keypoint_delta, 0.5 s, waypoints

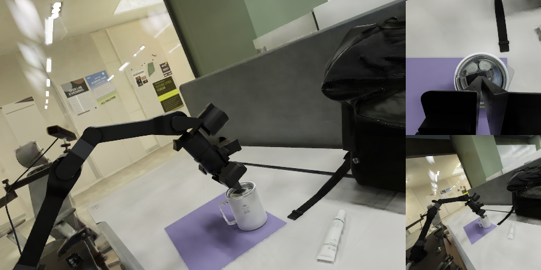R -26 308 678, 34 93 14, 38 0 -93, 0. Camera 423, -8 21 98, 93 38 0

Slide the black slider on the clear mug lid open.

R489447494480501544517500454
